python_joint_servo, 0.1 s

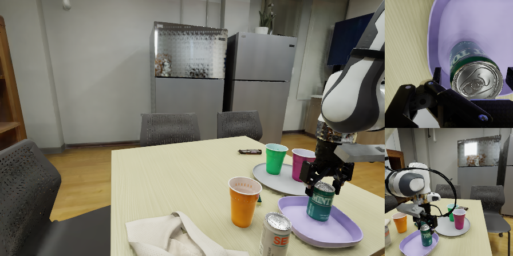R joints -16 13 0 -156 -5 169 2, 381 -101 84, -1 0 -100, 26 97 0, 82. Camera 94 444 403, 88 -39 -26, -40 -92 3
arm.servo_j([-0.282, 0.228, 0.003, -2.715, -0.091, 2.942, 0.040])
arm.gripper.move(0.082)

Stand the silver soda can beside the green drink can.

arm.servo_j([-0.291, 0.151, 0.016, -2.729, -0.075, 2.885, 0.028])
